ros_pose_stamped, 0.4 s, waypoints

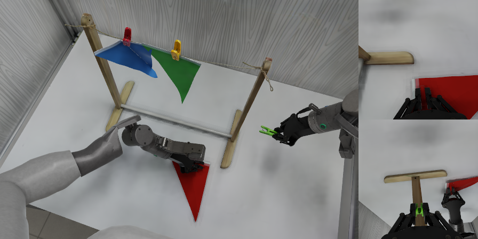R 480 -158 170, 1 41 -91, -100 8 2, 13. L 360 25 26, 8 -75 -66, -100 -7 -4, 8. Camera 134 23 897, 38 13 -92, 31 -95 0
right_pose: {position: {x: 0.4796, y: -0.1580, z: 0.1701}, orientation: {x: -0.661, y: 0.721, z: 0.149, w: 0.146}}
right_gripper: {position: 0.0131}
left_pose: {position: {x: 0.3603, y: 0.0246, z: 0.0256}, orientation: {x: 0.662, y: -0.626, z: 0.313, w: 0.268}}
left_gripper: {position: 0.0085}

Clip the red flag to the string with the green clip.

right_pose: {position: {x: 0.4958, y: -0.1565, z: 0.1929}, orientation: {x: -0.616, y: 0.758, z: 0.147, w: 0.158}}
right_gripper: {position: 0.0089}
left_pose: {position: {x: 0.3610, y: 0.0243, z: 0.0381}, orientation: {x: 0.654, y: -0.630, z: 0.324, w: 0.266}}
left_gripper: {position: 0.0000}
